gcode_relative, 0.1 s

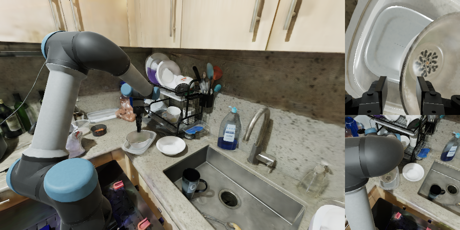R 414 357 76, -24 -34 -91, -54 -73 42, 30. Camera 3 -397 579, 63 66 -42, 73 -68 3

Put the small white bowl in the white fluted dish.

G91 G1 X-0.6 Y-1.4 Z-2.9 A0.0 B0.0 C0.0 S30.2
